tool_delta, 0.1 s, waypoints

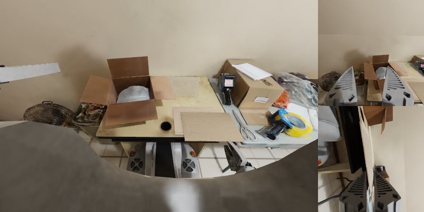R 330 527 252, 3 15 99, 13 -98 14, 25. L -311 134 258, -1 35 94, 100 -2 1, 119. Base. Head 0 45. Camera 550, 0 71 70, 100 0 0

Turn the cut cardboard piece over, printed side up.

R501494501495501495502 L500500500 B500500500
